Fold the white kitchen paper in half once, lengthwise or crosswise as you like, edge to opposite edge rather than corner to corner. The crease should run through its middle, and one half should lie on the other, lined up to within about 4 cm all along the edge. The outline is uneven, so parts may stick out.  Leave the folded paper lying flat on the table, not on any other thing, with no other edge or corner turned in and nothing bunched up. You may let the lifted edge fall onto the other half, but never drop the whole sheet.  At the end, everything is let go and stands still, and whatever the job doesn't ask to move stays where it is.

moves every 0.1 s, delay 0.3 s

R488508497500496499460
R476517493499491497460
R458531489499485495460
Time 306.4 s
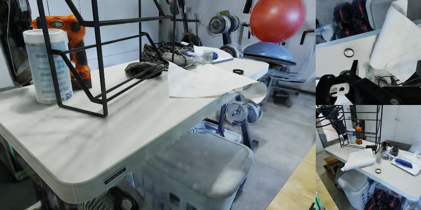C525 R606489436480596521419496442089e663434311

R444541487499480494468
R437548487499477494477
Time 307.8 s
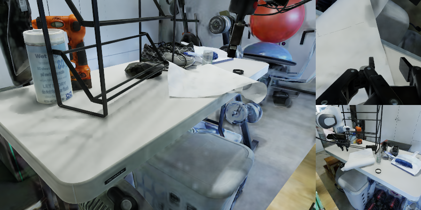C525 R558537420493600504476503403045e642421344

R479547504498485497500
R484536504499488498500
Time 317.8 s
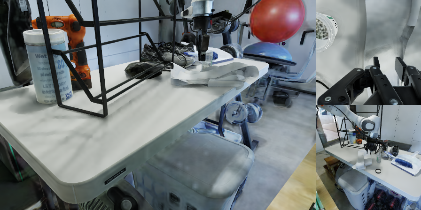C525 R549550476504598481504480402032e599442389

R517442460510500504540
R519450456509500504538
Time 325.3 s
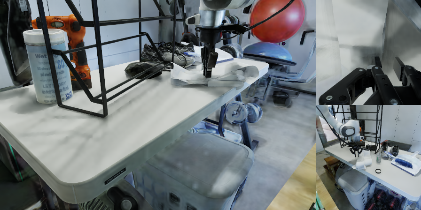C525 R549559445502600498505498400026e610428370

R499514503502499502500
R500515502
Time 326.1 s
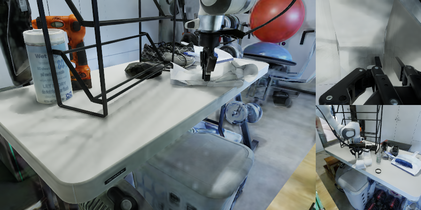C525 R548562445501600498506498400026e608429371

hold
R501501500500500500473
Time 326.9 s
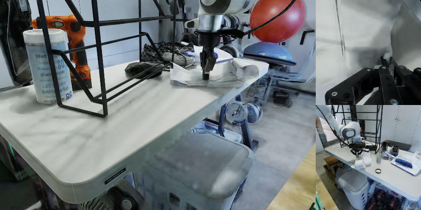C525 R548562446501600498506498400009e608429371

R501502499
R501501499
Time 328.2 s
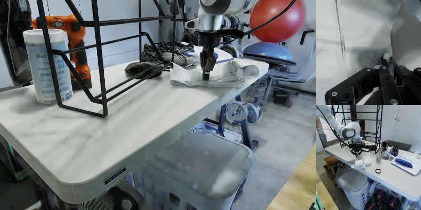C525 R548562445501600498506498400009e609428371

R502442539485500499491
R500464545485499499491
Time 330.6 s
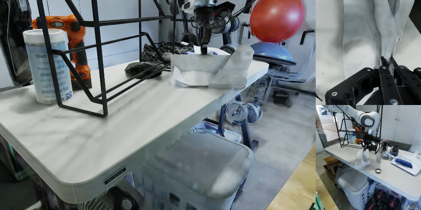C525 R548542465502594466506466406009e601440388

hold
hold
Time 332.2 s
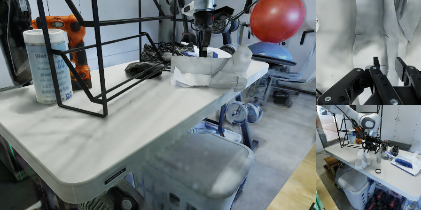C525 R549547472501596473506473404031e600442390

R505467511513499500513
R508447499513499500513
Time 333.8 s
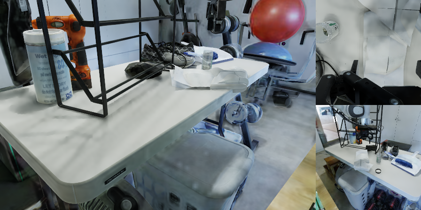C525 R556523467500600497506497400089e616426370

hold
hold
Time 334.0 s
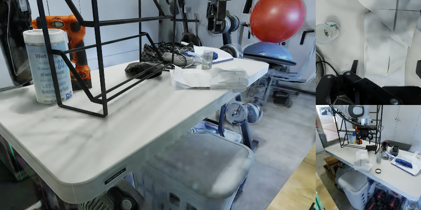C525 R556523467501600498506498400089e616426369

hold
hold
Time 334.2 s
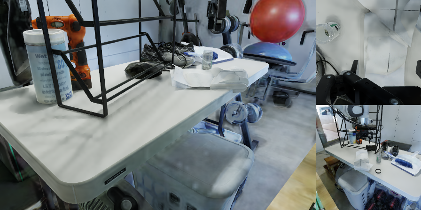C525 R556522467500600499506499400089e617425369

hold
R500501502
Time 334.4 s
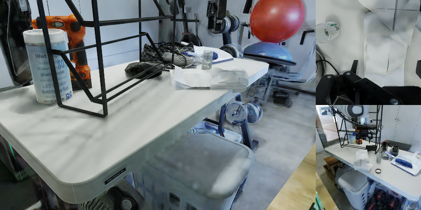C525 R556522466500600499506499400089e617425369

R501501502
R501501502
R500501502
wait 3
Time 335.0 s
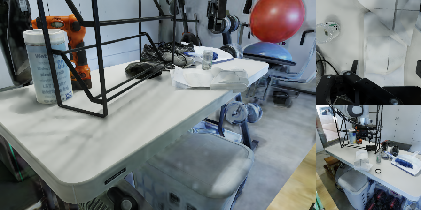C525 R556522466500600498506498400089e617425369

hold
hold
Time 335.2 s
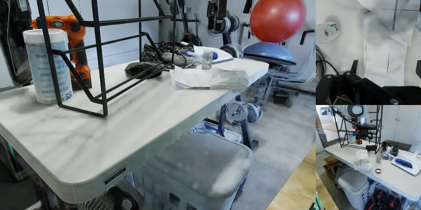C525 R556522466500600498506498400089e617425369

hold
hold
hold
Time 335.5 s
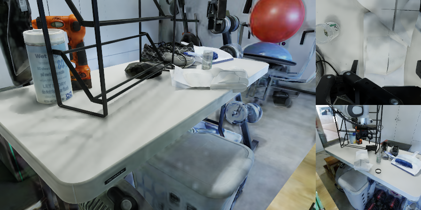C525 R556523466501600498506498400089e617425369

hold
hold
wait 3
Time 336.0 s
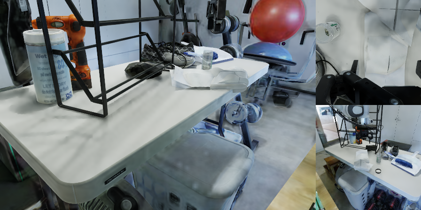C525 R556522467501600499506499400089e617425369

done
